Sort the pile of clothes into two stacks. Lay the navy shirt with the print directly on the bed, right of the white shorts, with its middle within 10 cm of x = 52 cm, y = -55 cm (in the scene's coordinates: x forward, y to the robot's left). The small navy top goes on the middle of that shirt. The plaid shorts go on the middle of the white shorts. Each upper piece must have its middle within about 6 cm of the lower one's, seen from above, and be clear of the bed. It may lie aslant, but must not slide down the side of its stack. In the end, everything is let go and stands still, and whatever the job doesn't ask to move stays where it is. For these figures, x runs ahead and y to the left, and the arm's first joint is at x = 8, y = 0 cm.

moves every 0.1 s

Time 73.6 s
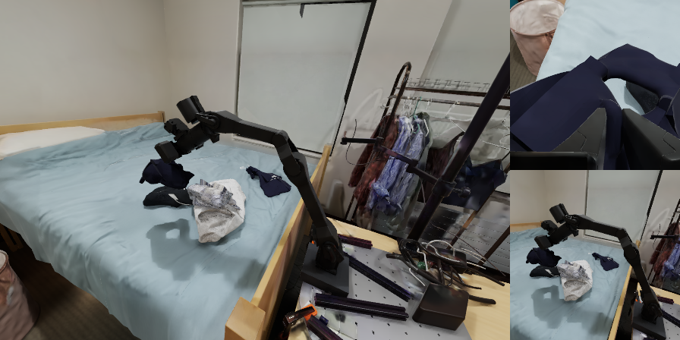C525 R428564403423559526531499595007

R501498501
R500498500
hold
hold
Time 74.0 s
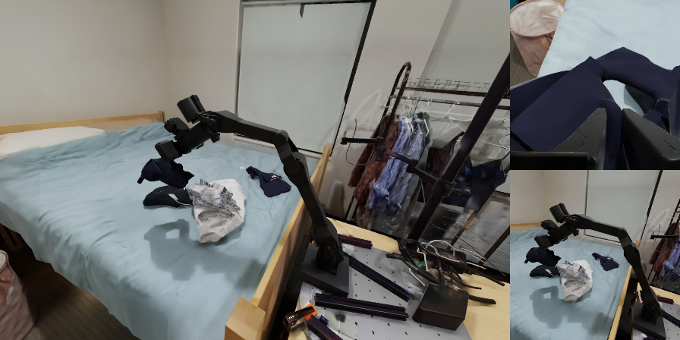C525 R428564403423559526531499595007

hold
R502500506500501500493
R506501525500505501493
R515503551501510501493
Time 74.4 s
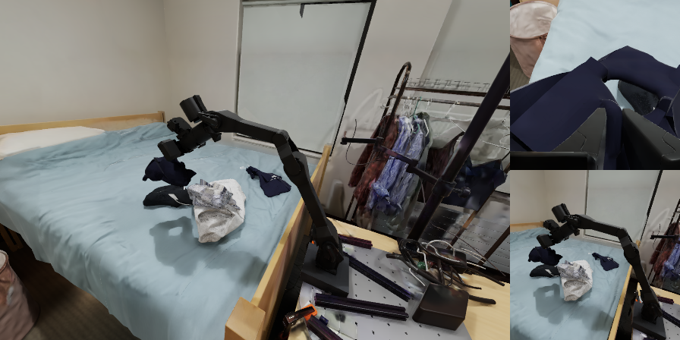C525 R430564410424558529535499593007

R526505575501515500493
R538506592500519500493
R552507605500522501493
R567509611500524501493
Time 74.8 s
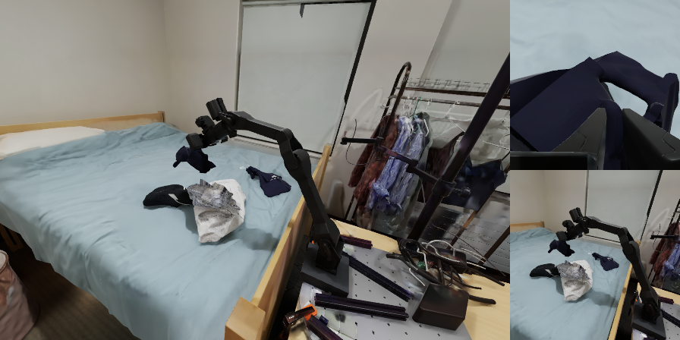C525 R448566448434557549559499580007

R581510611500526501493
R594510606501527500493
R603509597501526500493
R607508584501525501493
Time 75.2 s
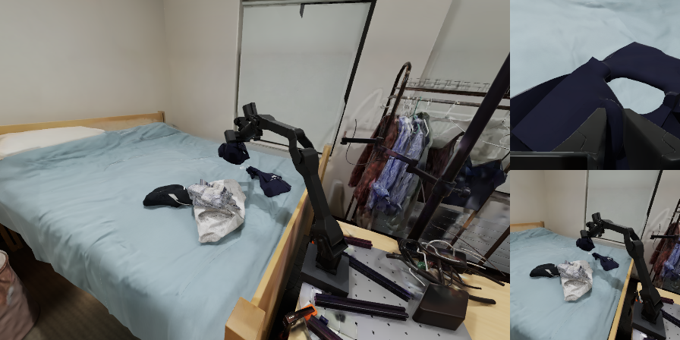C525 R487569490457556571585499553007

R606508570501523501493
R599509554500520500493
R585508539500517500493
R564505526500513500493
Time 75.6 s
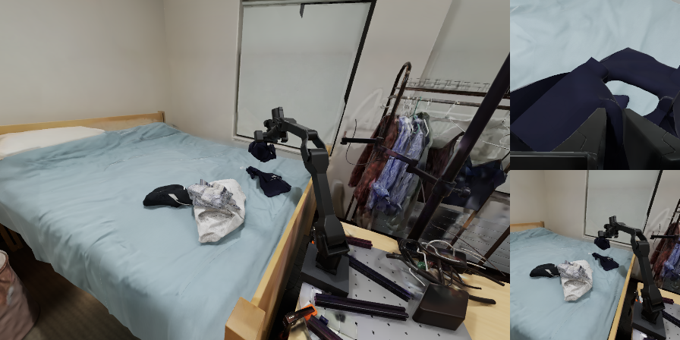C525 R526572511477555580596499528007

R538503514500507500493
R513503505
hold
R498502500
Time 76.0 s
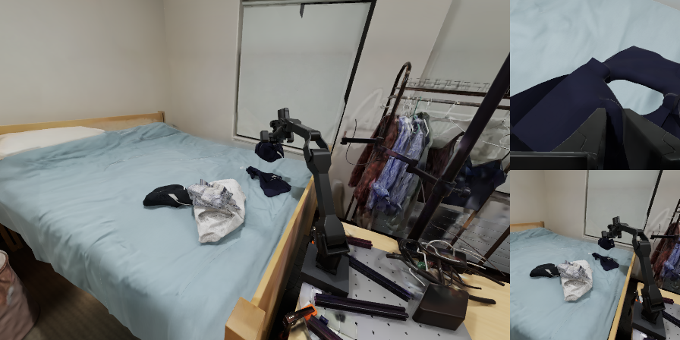C525 R532572513480555581597499524007

hold
hold
hold
R498516505498500500493
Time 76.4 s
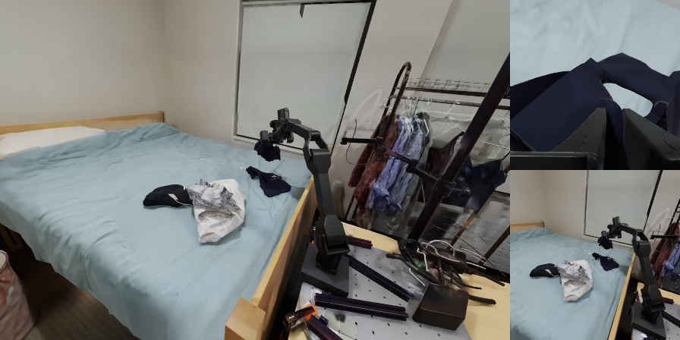C525 R532572513480555581597499524007

R495552517494500499493
R492596527489500497493
R493623526486500496493
R495619517487500496493
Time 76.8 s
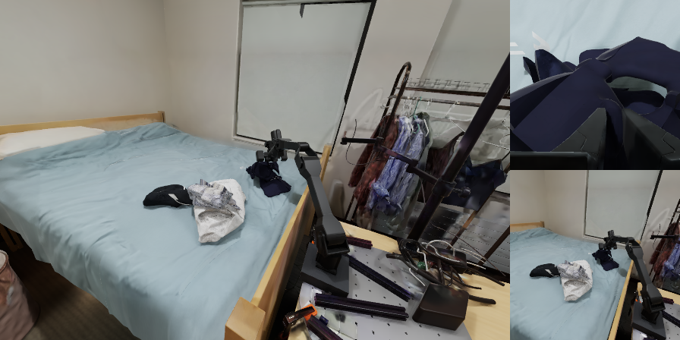C525 R530612521483567572597499525007

R498581508491500498493
R500532503497500499493
R500505501
R501503499
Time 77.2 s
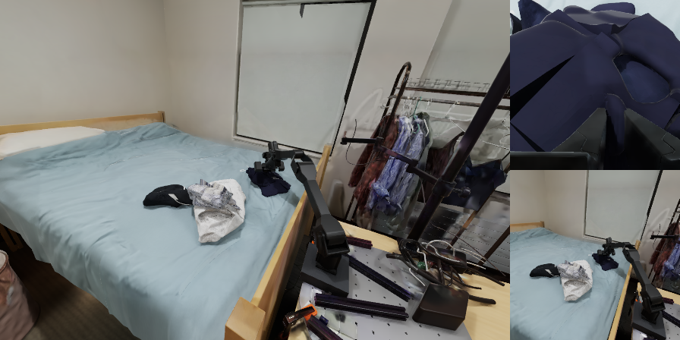C525 R529625522483570569597499525007

R501502499
R500502500
R500502500
hold
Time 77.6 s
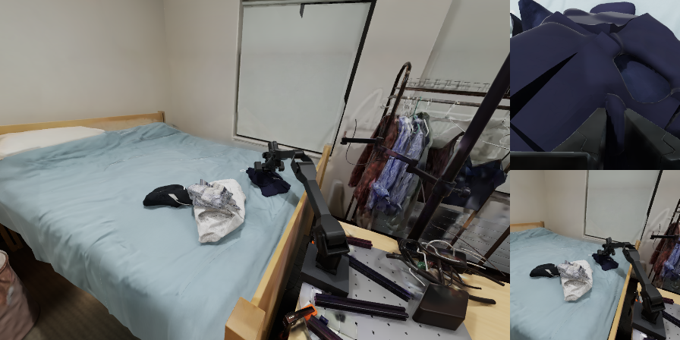C525 R529625522483570569597499525007

hold
R500502499
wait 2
R502495498500500500529
R501489496500500500529
R501490496500500500525
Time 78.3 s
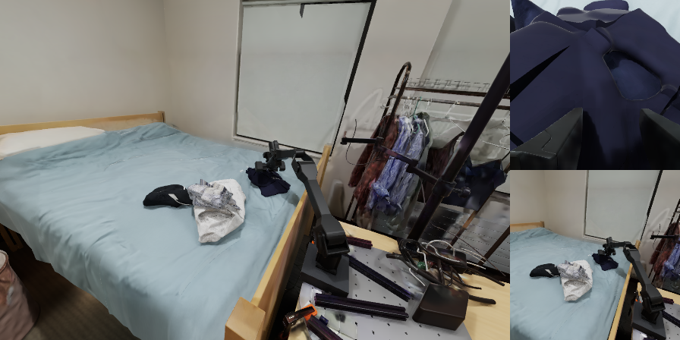C525 R531624521484571568597498524035

R500487496
R500485495
R501483495
R501483496
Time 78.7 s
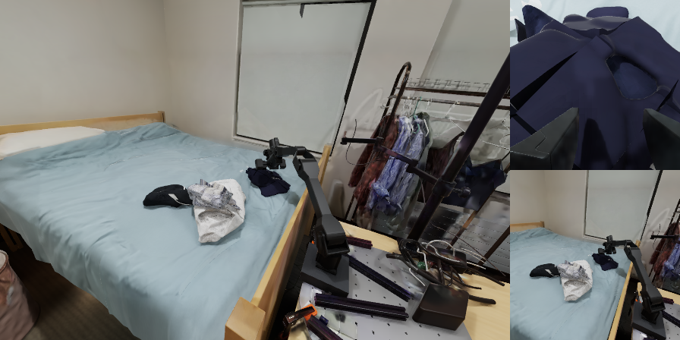C525 R530619519484571568597498525036

R501490498
R500495500
R499497500
R499497500
R499497500
R500498500
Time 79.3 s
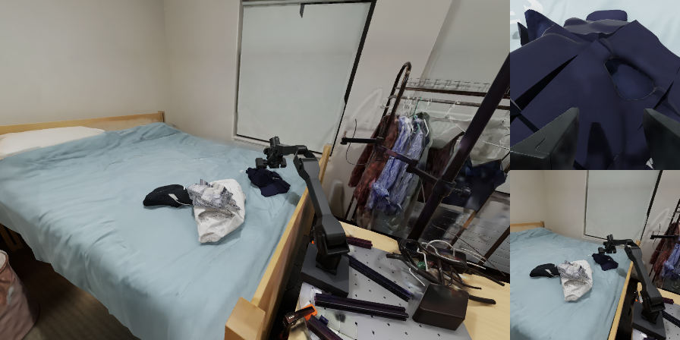C525 R531617519484571569597499525036

hold
hold
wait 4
R502491496499500500500
R505471484497500499500
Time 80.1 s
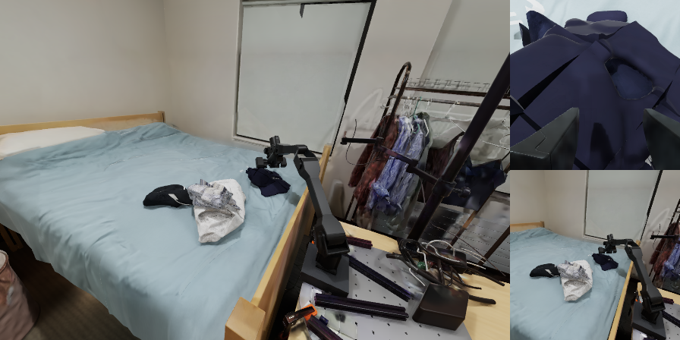C525 R531615517484572568597499525036

R511445467495501499500
R517429452494501498500
R519429444494501498500
R517442446494501498500
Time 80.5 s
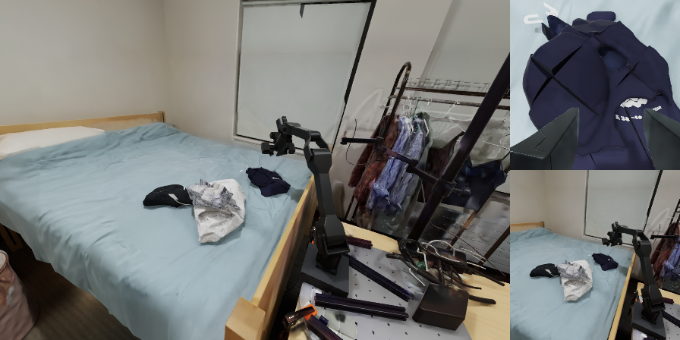C525 R537587499486577562597499524036

R512465463496500499500
R505486484
R501499497
hold
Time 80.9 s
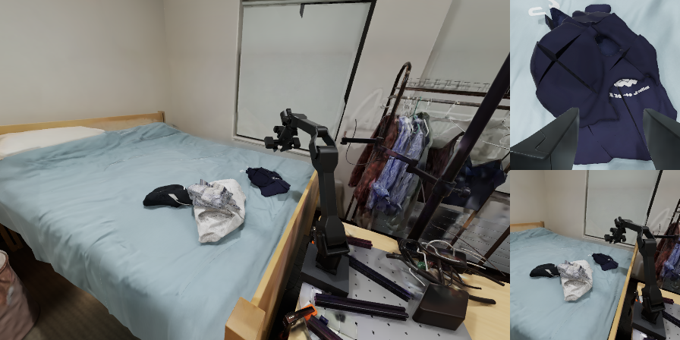C525 R539580493486578561597498524036

hold
hold
hold
hold
